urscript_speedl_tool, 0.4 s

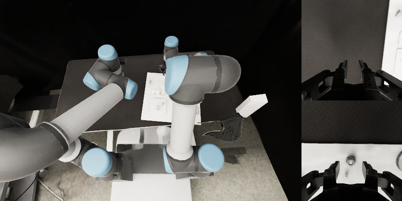R 105 894 695, 0 100 0, 100 0 -10, 43. L -194 768 518, 0 100 9, 100 0 -5, 23. Camera 949, -2 88 47, 100 2 0

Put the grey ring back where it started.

speedl(in_tool([0.001, -0.002, 0.029, 0.00, 0.00, 0.00]), a=5) # right
rq_move(126) # right
speedl(in_tool([0.000, 0.000, 0.000, 0.00, 0.00, 0.00]), a=5) # left
rq_move(187) # left
